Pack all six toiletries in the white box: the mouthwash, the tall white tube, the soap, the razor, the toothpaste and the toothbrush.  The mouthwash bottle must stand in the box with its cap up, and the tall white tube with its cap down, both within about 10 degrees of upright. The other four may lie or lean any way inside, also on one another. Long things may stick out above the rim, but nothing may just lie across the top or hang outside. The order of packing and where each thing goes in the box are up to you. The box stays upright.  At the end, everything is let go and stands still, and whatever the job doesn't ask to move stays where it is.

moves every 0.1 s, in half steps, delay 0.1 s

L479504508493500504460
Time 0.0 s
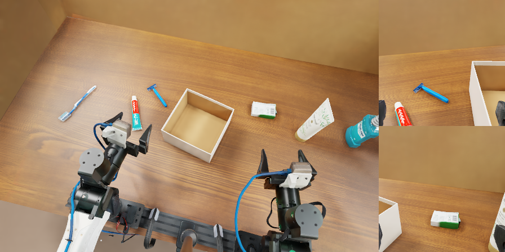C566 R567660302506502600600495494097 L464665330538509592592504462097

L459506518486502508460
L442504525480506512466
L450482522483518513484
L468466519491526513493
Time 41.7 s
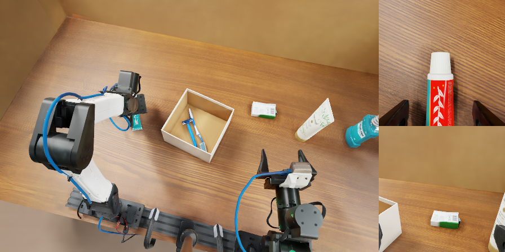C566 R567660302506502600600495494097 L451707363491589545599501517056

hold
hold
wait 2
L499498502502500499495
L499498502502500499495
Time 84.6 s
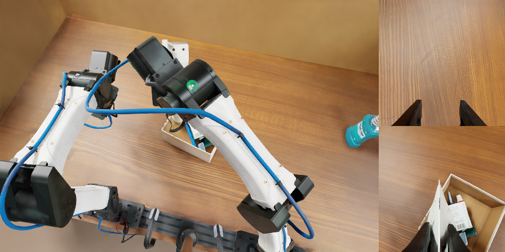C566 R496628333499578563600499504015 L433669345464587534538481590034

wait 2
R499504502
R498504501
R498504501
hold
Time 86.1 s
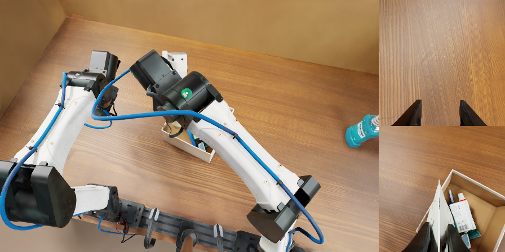C566 R495638334499578562600498503015 L433669345464587534538481590034

R505550495
R498556494
R496560493
R492558492
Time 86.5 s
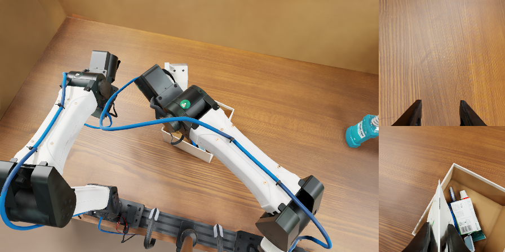C566 R495649334499578562600499503015 L433669345464587534538481590034

R492552492
R496532493
R498524499
R499518502
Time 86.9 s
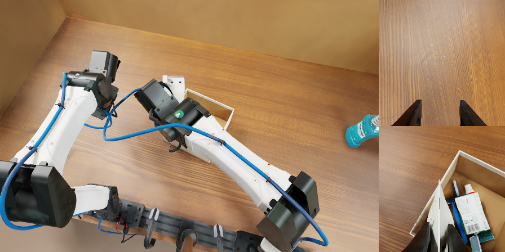C566 R493658333499579562600498503015 L433669345464587534538481590034

R499518504
R501518502
R499514502
R501514502
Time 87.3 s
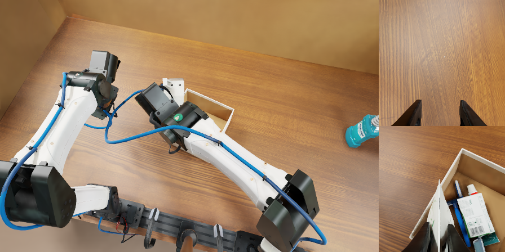C566 R493661334499578562600499503015 L433669345464587534538481590034

R499516502
R501520502
R501522502
R501516502
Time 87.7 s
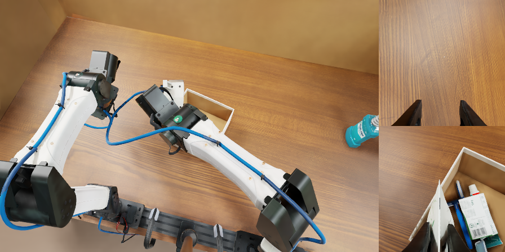C566 R493663334499578563600500503015 L433669345464587534538481590034

R501510502
R501508502
R501508502
R501508502
R501508502
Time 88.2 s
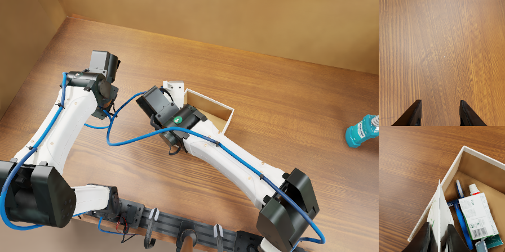C566 R493663334499578563600499502015 L433669345464587534538481590034

R501508502
R500508500
R498508501
R498508501
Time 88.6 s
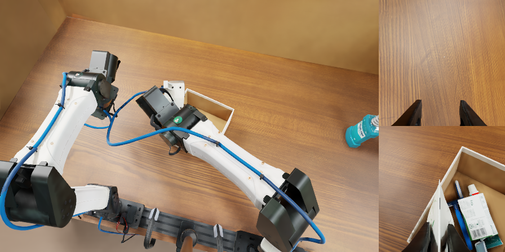C566 R493663334499578563600499502015 L433669345464587534538481590034

R498508501
R498508501
R498508501
R498506501
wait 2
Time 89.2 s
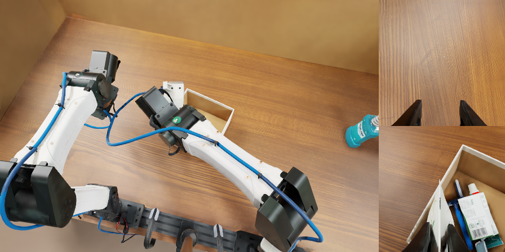C566 R493664334500578563600499502015 L433669345464587534538481590034

hold
hold
R500500500500500500534
R500498500500500500534
R501500498500498500522
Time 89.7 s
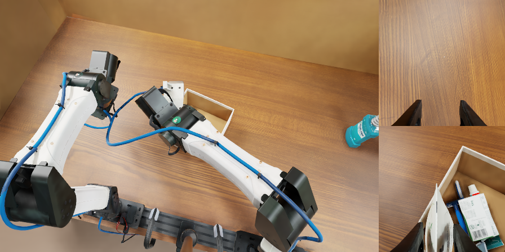C566 R493664335500577564600499501047 L433669345464587534538481590034

R499502496
R499504496
R501504496
R498484492
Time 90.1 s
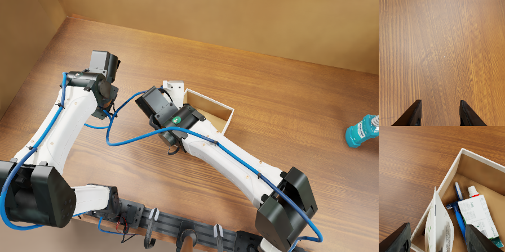C566 R493664335500577564600499501047 L433669345464587534538481590034

R497466488
R494440485
R489416489504498505500
R501416487504500507500
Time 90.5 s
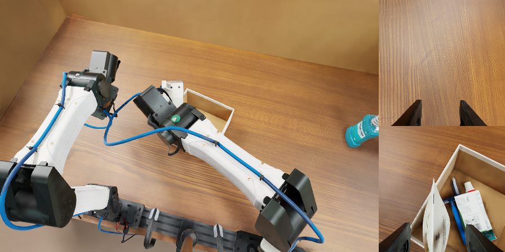C566 R493659332502579562600496503047 L433669345464587534538481590034

R513424488504502507500
R544436486504502507500
R565440486507502509500
R571454486504502507500
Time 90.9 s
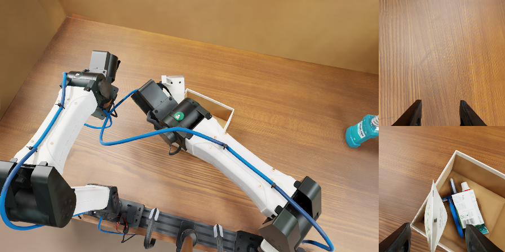C566 R495651330500578562600497503047 L433669345464587534538481590034

R580476490
R582496489
R588502488
R562498491
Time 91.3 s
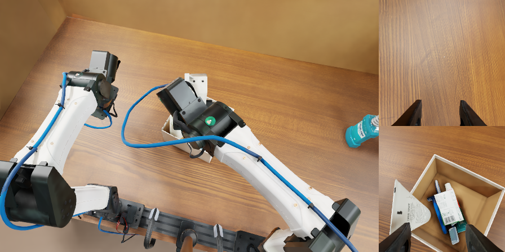C566 R510647327501577563600499500047 L433669345464587534538481590034

R562496491
R568502491
R587504490
R559498494
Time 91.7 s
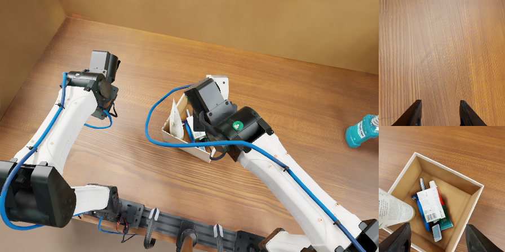C566 R520647326501577564600499500047 L433669345464587534538481590034

R556498493498494501500
R564506490498494501500
R582508487496494501500
R557502490498494501500
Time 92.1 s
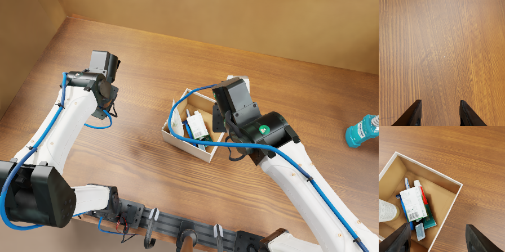C566 R534647325502577563600499498047 L433669345464587534538481590034

R554500491499492502500
R562508491499492502500
R578508490496494501500
R552504492499492502500
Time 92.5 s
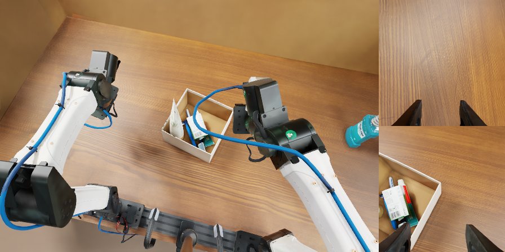C566 R546646324503577563600499497047 L433669345464587534538481590034

R547506491499490502500
R557510490497490503500
R576510489499490502500
R550506492499490502500
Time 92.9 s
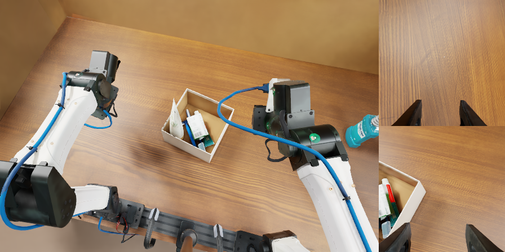C566 R558647323504578563600498496047 L433669345464587534538481590034

R543506492499486502500
R554508491499488504500
R572508490499490504500
R545508491501488504500
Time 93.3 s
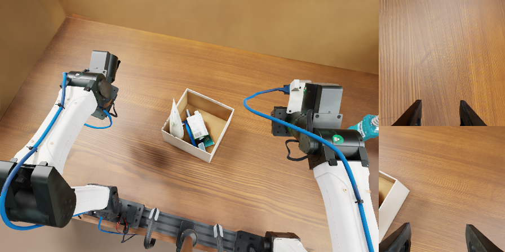C566 R570648322504578562600498495047 L433669345464587534538481590034

R542506492501486504500
R552508492501488504500
R571508493501490504500
R543510496499488504500
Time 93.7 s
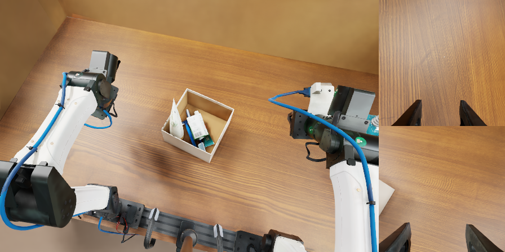C566 R581648321504578563600498495047 L433669345464587534538481590034

R544510500499486504500
R554506499502488506500
R572502498502490506500
R549494503503490503500
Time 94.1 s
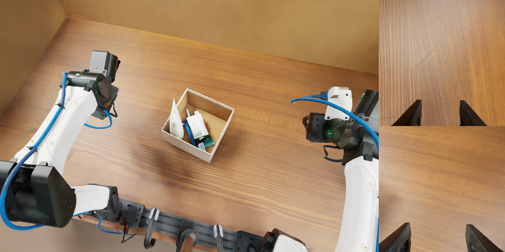C566 R592651319503579561600499496047 L433669345464587534538481590034

R547490505505488503500
R559490502505490505500
R577494501505492505500
R551494504505490505500
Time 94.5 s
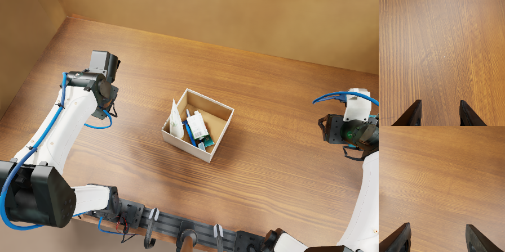C566 R603652318503580561600499496047 L433669345464587534538481590034

R549492505507488502500
R559490502507490502500
R579494501507492502500
R554496501505492505500
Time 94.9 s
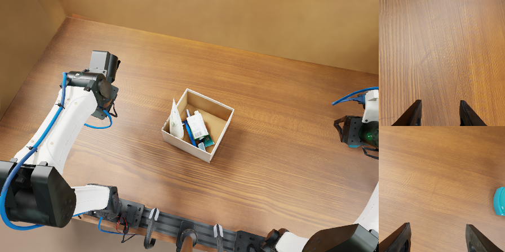C566 R614652318503580561600499497047 L433669345464587534538481590034

R555496503507490504500
R563492503507492504500
R582492502509494502500
R556496501507494504500
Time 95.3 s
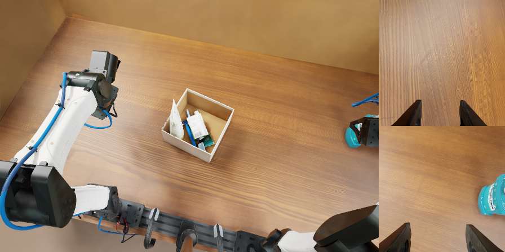C566 R625653317502580560600499497047 L433669345464587534538481590034

R556496501507492504500
R565494501507492504500
R579496501509494502500
R552500502507494502500
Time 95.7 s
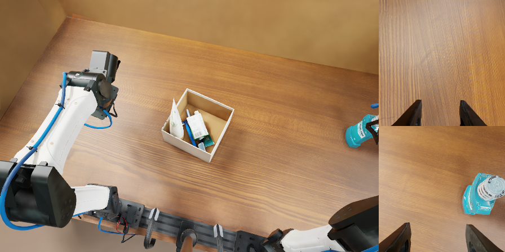C566 R636654316502580560600500498047 L433669345464587534538481590034

R542498503507494504500
R542494501507494504500
R548494501509496504500
R543500498507496504500
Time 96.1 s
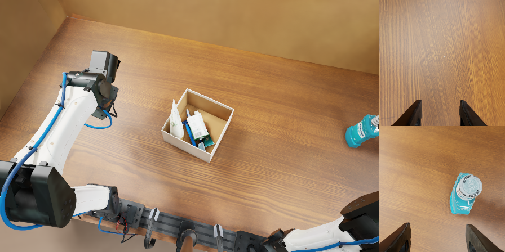C566 R643654316502580560600499498047 L433669345464587534538481590034

R527498501507496504500
R521496502507496504500
R521496502508496506500
R523498502508496506500
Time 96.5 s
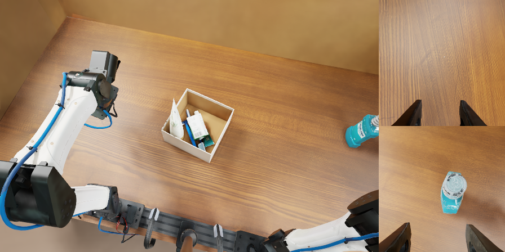C566 R647654316501580561600499499047 L433669345464587534538481590034

R523502502508498506500
R521502500508498506500
R521500500508498506500
R518498499508498506500
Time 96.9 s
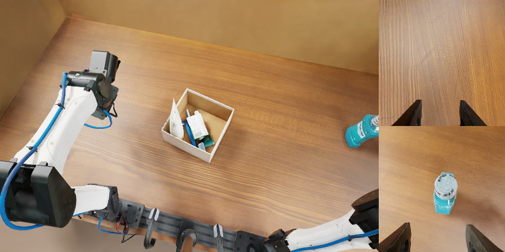C566 R650654316501579561600499499047 L433669345464587534538481590034

R513498501505498505500
R506498500505498505500
R504498501505498505500
R504500501506498507500
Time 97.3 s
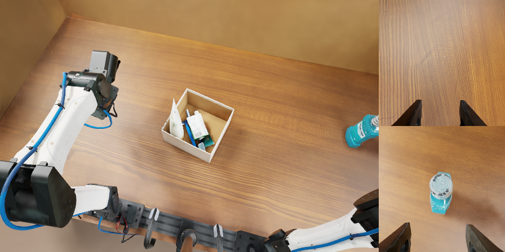C566 R651654316501579561600499499047 L433669345464587534538481590034

R504500501506498507500
R504500501505498505500
hold
hold
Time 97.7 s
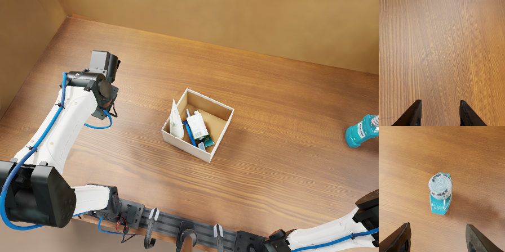C566 R651654316499578562600501500047 L433669345464587534538481590034

hold
hold
hold
R501516518500498500522
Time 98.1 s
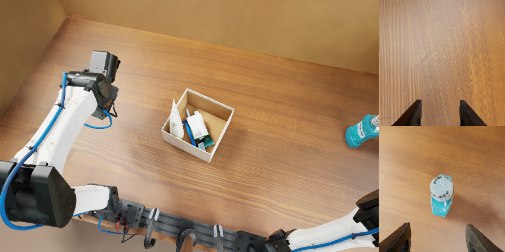C566 R651654316499578563600501501047 L433669345464587534538481590034

R502528535500496500522
R501546549500496500510
R495554555
R485554550
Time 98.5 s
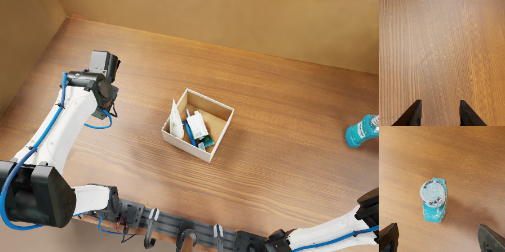C566 R654658321500576565600498502068 L433669345464587534538481590034

R482558538496500507500
R485556527494502508500
R488552522494502508500
R487546520493502506500
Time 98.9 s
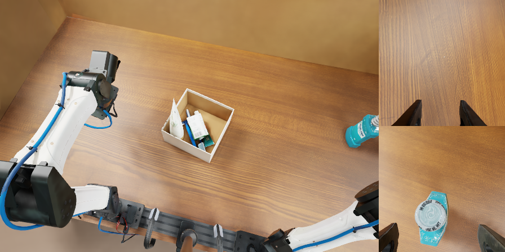C566 R653663326498576565600499503068 L433669345464587534538481590034

R488540516493502504500
R487538514493502504500
R489538513493502504500
R489542513493502504500
